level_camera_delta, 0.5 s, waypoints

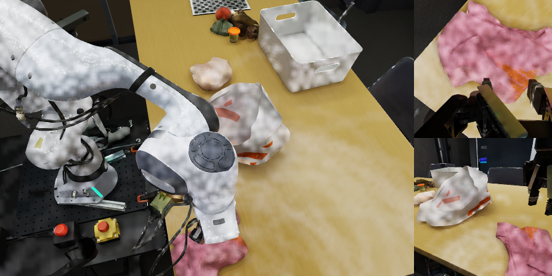R 8 708 234, 0 100 0, 55 0 84, 47. Camera 879, 0 82 58, 100 0 0

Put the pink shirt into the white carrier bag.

R498587504500501500501
